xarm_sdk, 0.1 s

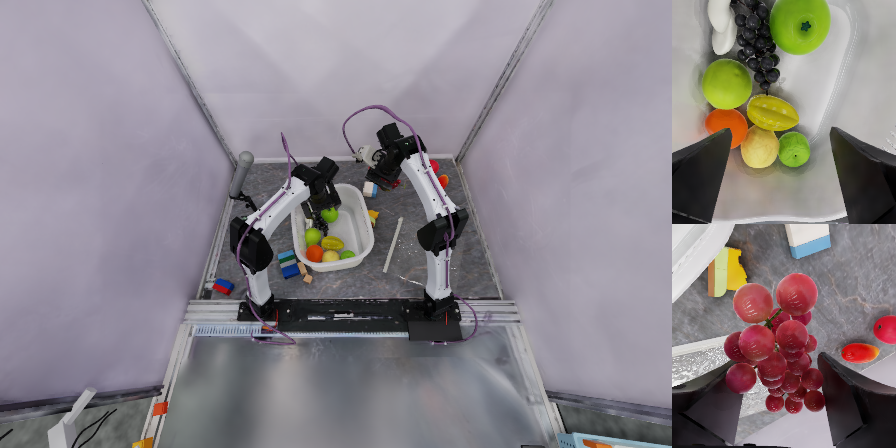R 425 -150 235, 36 19 -91, 86 -45 25, 62. L 330 85 179, 32 1 -95, 35 -93 11, 84. Camera -165 11 957, 49 3 -87, 1 -100 -3
right.set_servo_cartesian([425.0, -150.0, 235.0, 164.8, -18.8, 67.3])
right.set_gripper_position(624)
left.set_servo_cartesian([329.7, 85.3, 179.0, 173.4, -17.7, 22.7])
left.set_gripper_position(848)

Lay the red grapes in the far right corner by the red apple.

right.set_servo_cartesian([452.7, -169.4, 215.3, 164.9, -20.2, 59.0])
right.set_gripper_position(208)
left.set_servo_cartesian([280.3, 76.8, 155.9, 178.4, -9.8, 26.9])
left.set_gripper_position(850)
